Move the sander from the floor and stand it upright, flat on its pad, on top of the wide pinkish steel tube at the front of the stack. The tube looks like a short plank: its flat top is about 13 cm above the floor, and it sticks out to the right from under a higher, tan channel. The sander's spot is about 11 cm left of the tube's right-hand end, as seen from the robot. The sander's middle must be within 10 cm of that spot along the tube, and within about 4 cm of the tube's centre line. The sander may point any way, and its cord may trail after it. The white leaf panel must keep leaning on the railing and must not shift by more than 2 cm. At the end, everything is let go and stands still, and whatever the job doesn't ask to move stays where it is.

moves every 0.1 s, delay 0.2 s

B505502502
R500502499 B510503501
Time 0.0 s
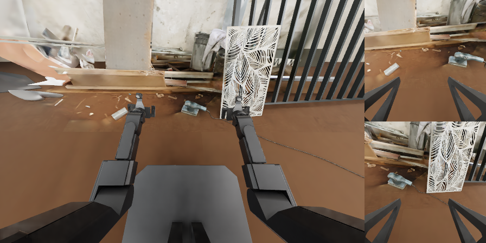C560 R581631350513552585598483496099e584607232 L445630353494553585599513499099e436608236

R500503499 B514504501
R500503499 B518506501
R500502499 B519506500
B519507500
B519507500
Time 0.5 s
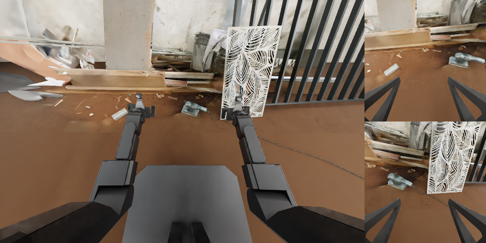C560 R581631350513552585598483496099e584607232 L445630353494553585599513499099e436608236

B519507500
B519507500
B519507500
B519507500
B519506500
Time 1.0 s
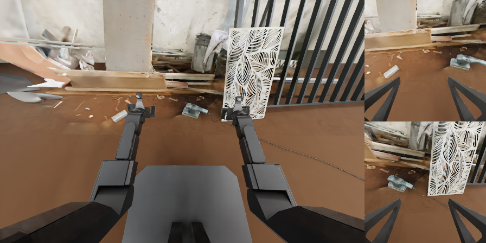C560 R581631350513552585598483496099e584607232 L445630353494553585599513499099e436608236

B519506500
B519506500
B519507500
B519507500
B519507500
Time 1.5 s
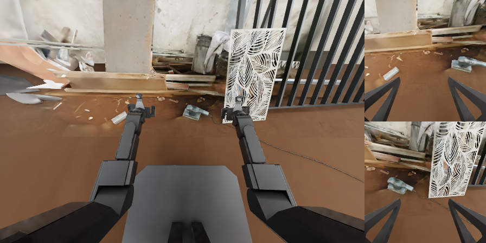C560 R581631350513552585598483496099e584607232 L445630353494553585599513499099e436608236

B519507500
B519507500
B519507500
B519506500
B519506500
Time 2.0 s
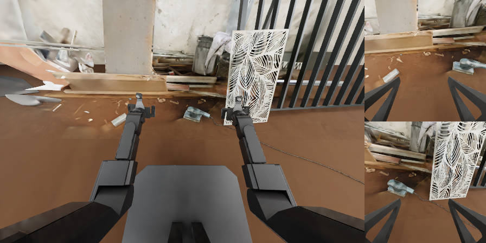C560 R581631350513552585598483496099e584607232 L445630353494553585599513499099e436608236

B519506500
B519507500
B519507500
B519507500
B519507501
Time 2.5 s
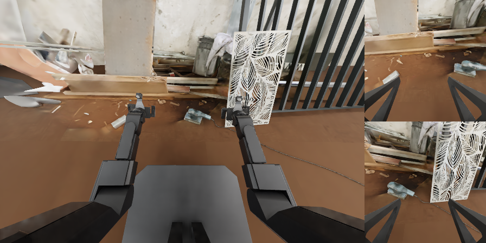C560 R581631350513552585598483496099e584607232 L445630353494553585599513499099e436608236

B519507500
B519507500
B519507500
B519506500
B519506500
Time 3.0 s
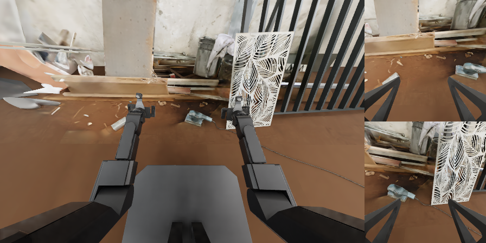C560 R581631350513552585598483496099e584607232 L445630353494553585599513499099e436608236

B519506500
B519507500
B519507500
B519507500
B519507500
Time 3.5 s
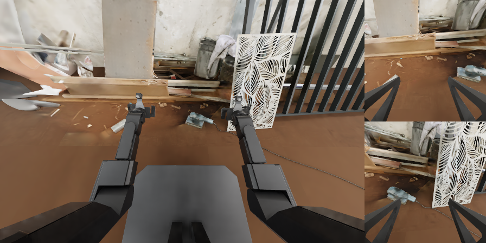C560 R581631350513552585598483496099e584607232 L445630353494553585599513499099e436608236

B519507500
B519507500
B519506500
B519506500
B519506500
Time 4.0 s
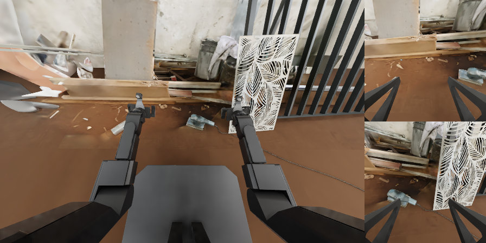C560 R581631350513552585598483496099e584607232 L445630353494553585599513499099e436608236

B519507500
B519507500
B520507500
B520507500
B520507500
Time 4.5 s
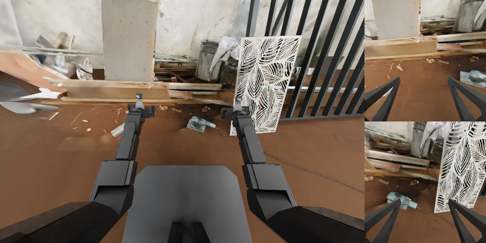C560 R581631350513552585598483496099e584607232 L445630353494553585599513499099e436608236

B519507500
B519507500
B519506500
B519506500
B519506500
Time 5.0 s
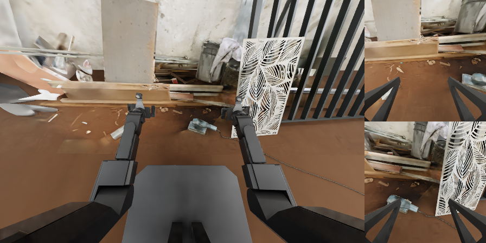C560 R581631350513552585598483496099e584607232 L445630353494553585599513499099e436608236

B519507500
B519507500
B519507500
B519507500
B519507500
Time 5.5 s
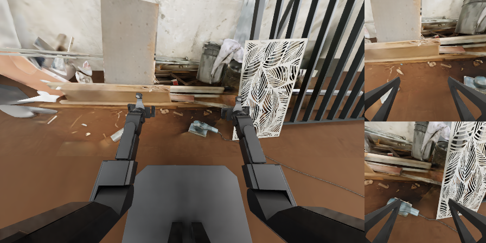C560 R581631350513552585598483496099e584607232 L445630353494553585599513499099e436608236

B519507500
B519506500
B519506500
B519506500
B519507500
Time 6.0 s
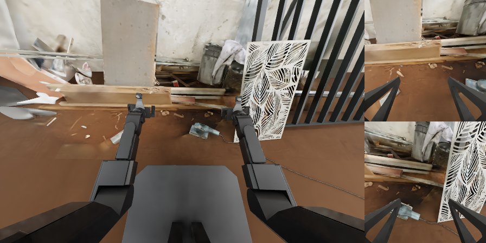C560 R581631350513552585598483496099e584607232 L445630353494553585599513499099e436608236

B519507500
B519507500
B519507500
B519507500
B519507500
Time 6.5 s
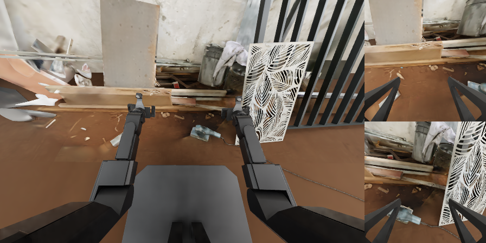C560 R581631350513552585598483496099e584607232 L445630353494553585599513499099e436608236

B519507500
B519506500
B519506500
B519506500
B519507500
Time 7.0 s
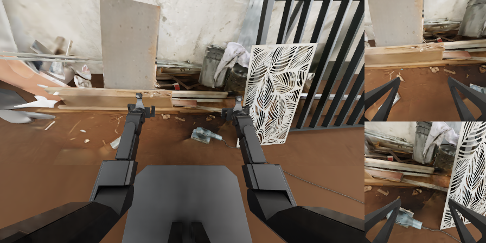C560 R581631350513552585598483496099e584607232 L445630353494553585599513499099e436608236

B519507500
B519507500
B519507501
B519507500
B519507500
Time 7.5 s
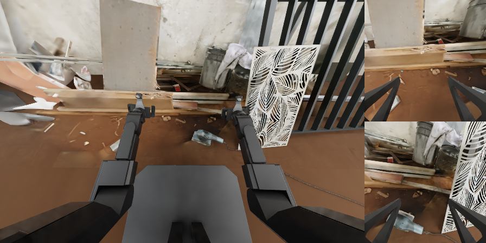C560 R581631350513552585598483496099e584607232 L445630353494553585599513499099e436608236

B519506500
B519506500
B519506500
B519507500
B519507500
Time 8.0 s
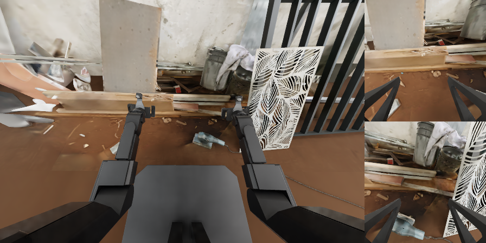C560 R581631350513552585598483496099e584607232 L445630353494553585599513499099e436608236

B519507500
B520507500
B519507500
B519507500
B519507500
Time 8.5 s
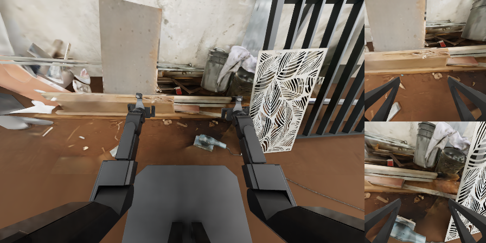C560 R581631350513552585598483496099e584607232 L445630353494553585599513499099e436608236

B519506500
B519506500
B519506501
B519507501
B519507500
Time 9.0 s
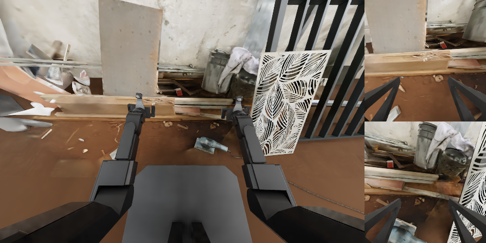C560 R581631350513552585598483496099e584607232 L445630353494553585599513499099e436608236

B519507500
B519507500
B519506500
B519506500
B519506500
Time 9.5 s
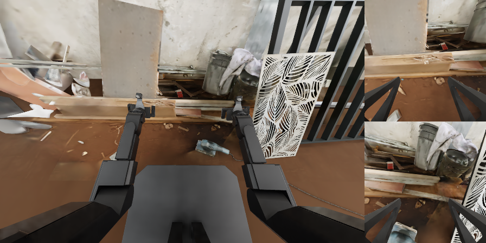C560 R581631350513552585598483496099e584607232 L445630353494553585599513499099e436608236

B519507500
B519507500
B515506500
B510504500
B505502500
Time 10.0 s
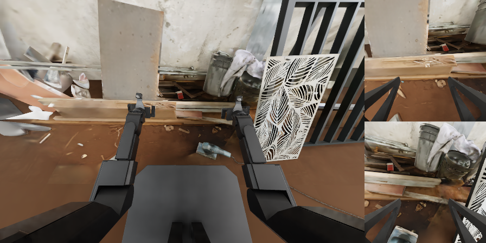C560 R581631350513552585598483496099e584607231 L445630353494553585599513499099e436608235

hold
hold
hold
R498507496497497499500
R496513491494494497500
R496521485491490494500
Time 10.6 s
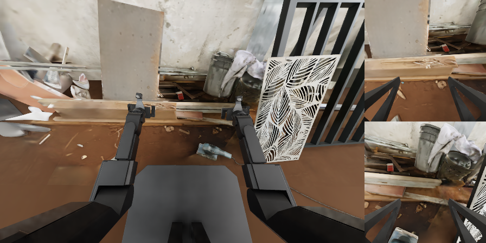C560 R581631350512552584598483496099e584607232 L445630353494553585599513499099e436608236

R498529478488487492500
R501536474486487492500
R499537474486488492500
R497536475486487492500
R497536474486486492500
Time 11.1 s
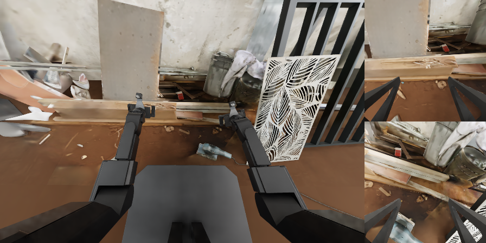C560 R576641343502565576595476519099e590605230 L445630353494553585599513499099e436608236

R500536474486487492500
R501536474486488492500
R499536474486487492500
R500534475487487491500
R502533477487487491500
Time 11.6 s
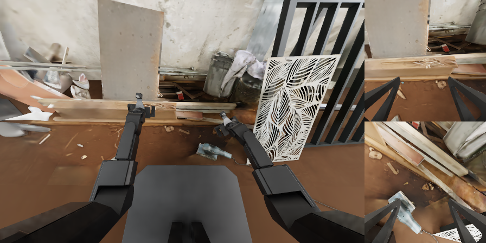C560 R570656332492580559585474546099e597603231 L445630353494553585599513499099e436608236

R501532478487487492500
R502529482488487491500
R502528484488487491500
R502530482488487491500
R503530481488487491500
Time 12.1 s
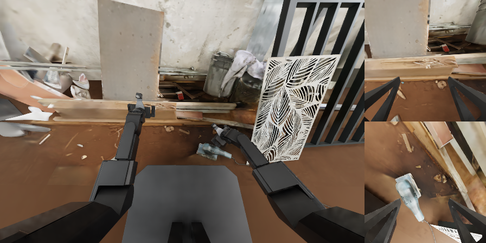C560 R565673319491592537567478571099e599601235 L445630353494553585599513499099e436608236

R505519488492493494500
R504516491493494495500
R501517491493492495500
R499518491493492495500
R498511495495496497500
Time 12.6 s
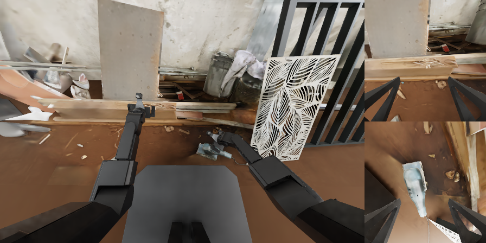C560 R564685310496598519550486586099e598600241 L445630353494553585599513499099e436608236

R499509496496496498500
R500508497496495497500
R501509497496496496500
R498508497497497498500
R499507497497497498500
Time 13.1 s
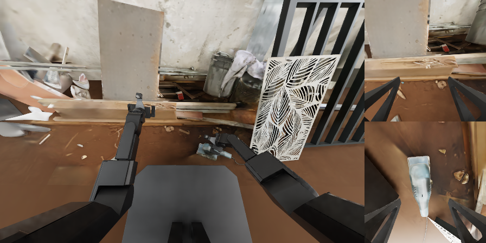C560 R563690307498599511543491590099e597600246 L445630353494553585599513499099e436608236

R501506498497497498500
R501506499498497498500
R500505500498497498500
R500504500498498498500
R501501502
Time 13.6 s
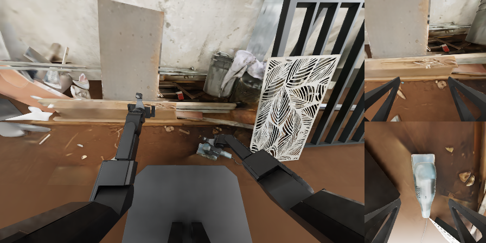C560 R562693305500600506538494592099e595600248 L445630353494553585599513499099e436608236

R502500503
R502499503
R502499503
R502499503
R502500503
R502500502
hold
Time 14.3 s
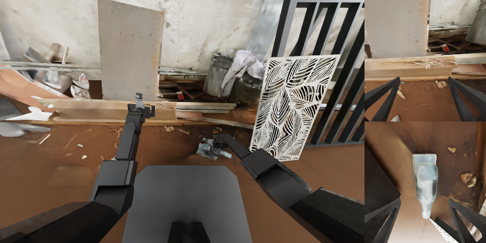C560 R562693305501600505537495593099e594600249 L445630353494553585599513499099e436608236

hold
hold
R502511499
R504521499
R505532497499500500500
R504537497
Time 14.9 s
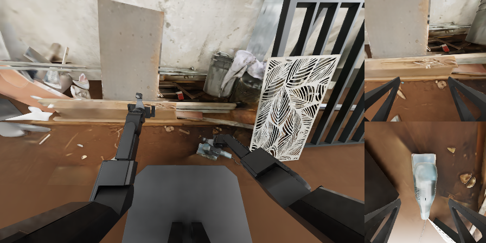C560 R562696305501600506536494593099e593600251 L445630353494553585599513499099e436608236

R505527494497500498500
R505526493497500497500
R505530498
R504524496497501498493
R504515493496502498493
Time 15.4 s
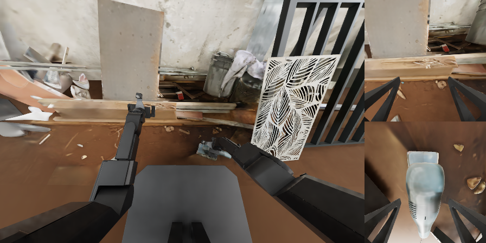C560 R563711306499600508534492594099e583599263 L445630353494553585599513499099e436608236

R510509490497502497460
R509507492498501498460
R506505494499501499460 L500503500
R505504494499500499460 L500502500
R503504495499500500460 L500502500
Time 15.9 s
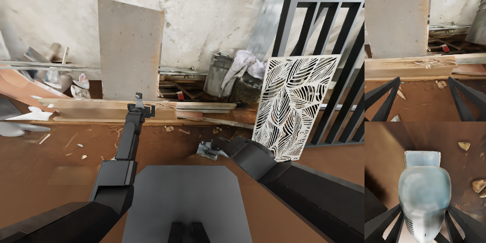C560 R563714306500600506535494593069e573596272 L445629353494553585599513499099e436608236

R503503498500500500460 L500502500
R504498502 L500502500
R504491509 L500502500
R502474515 L500502500
R500460517503501502490
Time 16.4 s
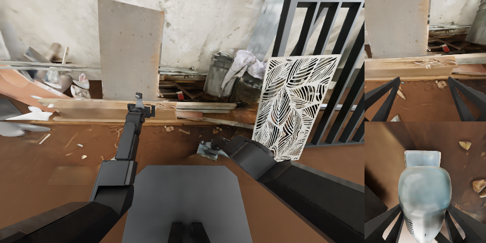C560 R563713306502600504534496594069e575596271 L445629353494553585599513499099e436608236

R490446523506495503490
R478434531508490504490
R464424534509484506490
R467440530509487506490
R467440525508485506490
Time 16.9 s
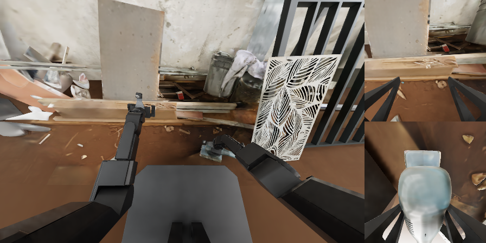C560 R565700303506600498529501596069e590599258 L445629353494553585599513499099e436608236

R468438519506483505490
R469436518506482504490
R478454519507489504490
R486473520508497505490
R496485516506500503490
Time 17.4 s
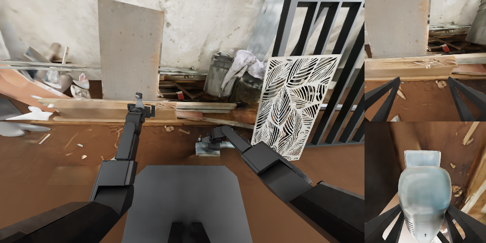C560 R551676306502600500501500600069e595598254 L445629353494553585599513499099e436608236

R499488513504500502490
R499488513504500502490
R498488514504500502490
R498489513504500502490
R497492510503500501490
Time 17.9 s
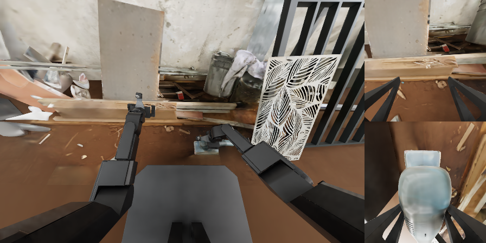C560 R551674307501600502501498600069e595598254 L445629353494553585599513499099e436608236

R498494508
R498496506
R498497505
R498499502
hold
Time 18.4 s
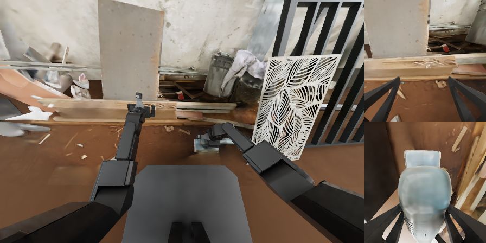C560 R550672310500600505501495600069e596597255 L445629353494553585599513499099e436608236

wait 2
B506502500
B510504500
B515505500
B518507500
B519507500
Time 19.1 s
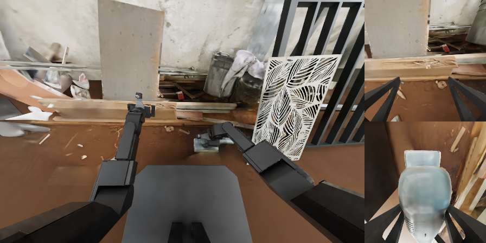C560 R550672310500600505501495600069e596597255 L445629353494553585599513499099e436608236

B519507500
B519507500
B519507500
B519507500
B519506500
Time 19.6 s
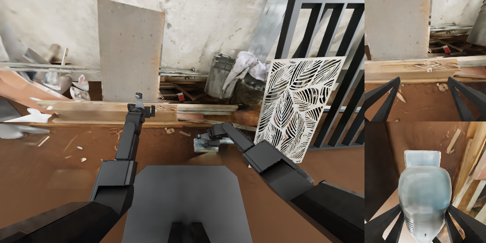C560 R550672310500600505501495600069e596597255 L445629353494553585599513499099e436608236

B519506500
B519506500
B519507500
B519507500
B519507500
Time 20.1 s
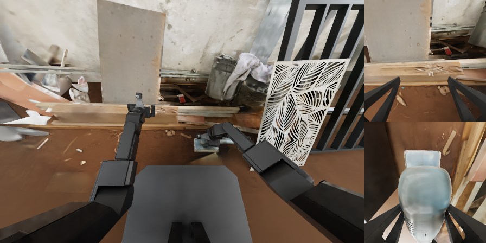C560 R550672310500600505501495600069e596597255 L445629353494553585599513499099e436608236

B519507500
B519507500
B519507500
B519507500
B519506500
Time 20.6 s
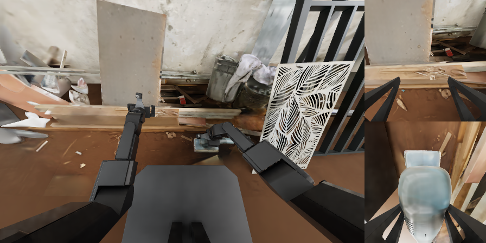C560 R550672310500600505501495600069e596597255 L445629353494553585599513499099e436608236

B519506500
B519506500
B519507500
B519507500
B519507500
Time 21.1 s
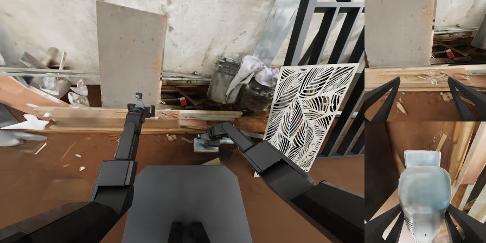C560 R550672310500600505501495600069e596597255 L445629353494553585599513499099e436608236

B519507500
B519507500
B518507500
B518507500
B518506500
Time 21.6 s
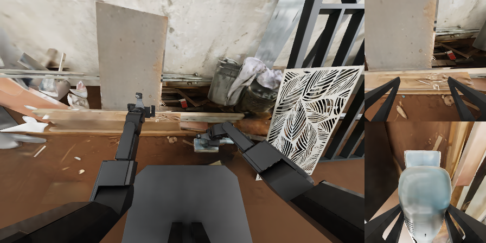C560 R550672310500600505501495600069e596597255 L445629353494553585599513499099e436608236

B519506500
B519506500
B519507500
B519507500
B519507500
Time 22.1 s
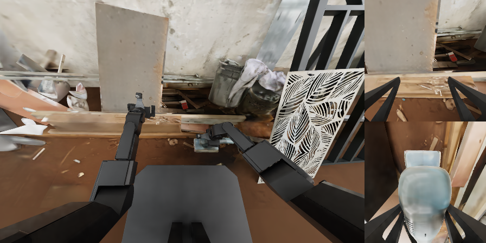C560 R550672310500600505501495600069e596597255 L445629353494553585599513499099e436608236

B519507500
B519507500
B519506500
B519506500
B519506500
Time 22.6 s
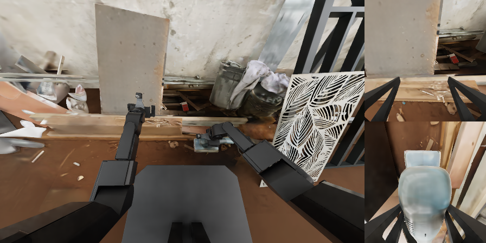C560 R550672310500600505501495600069e596597255 L445629353494553585599513499099e436608236

B519507500
B519507500
B519507500
B519507500
B514505500
